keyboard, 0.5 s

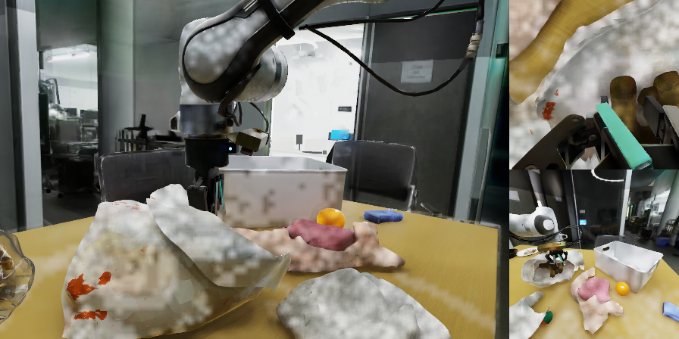R -72 202 592, 4 100 1, -15 2 -99, 39. Camera 294, 1 15 99, 100 -5 0

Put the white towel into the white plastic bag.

> d87 f2 s39 k17 e22 j6 z18
